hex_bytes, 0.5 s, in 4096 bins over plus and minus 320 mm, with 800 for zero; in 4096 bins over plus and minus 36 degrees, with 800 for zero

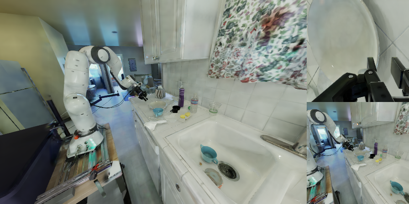R -108 365 953, 60 74 -29, -67 67 31, 26. Camera 656, -2 39 92, 100 6 0

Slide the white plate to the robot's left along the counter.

7DF81C8F28048077FCC2C
